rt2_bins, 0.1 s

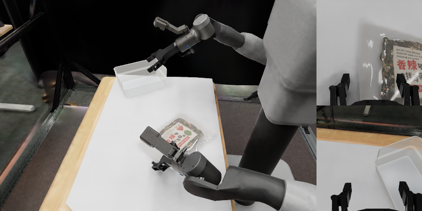R 469 -215 184, 81 14 -58, 17 -99 0, 72. L 387 128 41, 41 -63 -66, -55 -75 37, 72. Camera 350 596 680, 8 -75 -66, -99 -10 0

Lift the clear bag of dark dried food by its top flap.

0 128 128 128 128 128 128 0 128 128 126 128 128 128 0
